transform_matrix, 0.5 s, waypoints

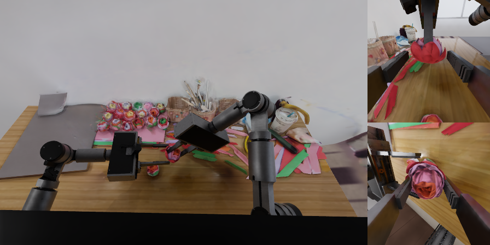R 446 32 123, -7 66 -75, 9 -75 -66, 42. L 443 62 123, 12 -98 -14, -99 -12 -2, 58. Base. Head 0 50. Camera 143 0 653, 64 0 -77, 2 -100 1
right matrix: 0.993 0.094 -0.065 0.446 0.113 -0.746 0.656 0.032 0.013 -0.659 -0.752 0.123; gripper: 0.042
left matrix: -0.005 -0.993 0.120 0.443 -0.142 -0.118 -0.983 0.062 0.990 -0.022 -0.140 0.123; gripper: 0.058
base: 0.000 0.000 0.000
head: 0.000 0.871

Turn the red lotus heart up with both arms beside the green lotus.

right matrix: 0.993 0.090 -0.071 0.444 0.115 -0.747 0.655 0.031 0.006 -0.659 -0.753 0.122; gripper: 0.041
left matrix: 0.015 -0.993 0.120 0.455 -0.209 -0.120 -0.970 0.087 0.978 -0.011 -0.209 0.123
head: 0.000 0.868
